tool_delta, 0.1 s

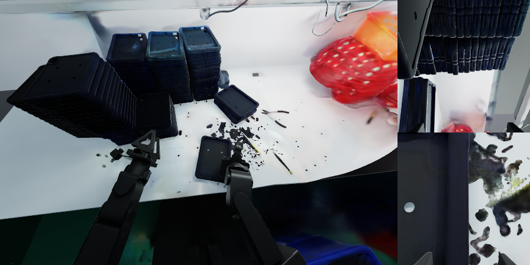R 142 541 169, 11 79 60, 98 0 -18, 39. L -154 388 208, 24 1 97, 1 -100 1, 49. Base. Camera 566, 0 86 50, 100 0 0

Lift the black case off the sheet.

R504495496502501500501 L500500500500500500501 B500500500
